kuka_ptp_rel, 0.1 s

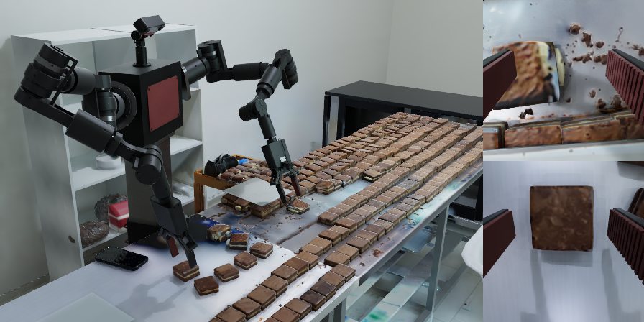R joints 12 -9 -39 -111 106 44 -42, 324 -486 55, 11 24 -96, 91 -42 0, 73. L joints -10 66 18 -100 -62 55 -91, 509 44 58, 43 -19 -88, -42 -91 -1, 73. Camera 940 -1674 846, -32 88 -34, 94 34 0

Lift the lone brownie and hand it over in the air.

R: GRIP(74.2)
L: PTP_REL {A1 -0.16, A2 -0.98, A3 0.53, A4 -1.42, A5 0.62, A6 0.34, A7 -2.23}
L: GRIP(74.1)
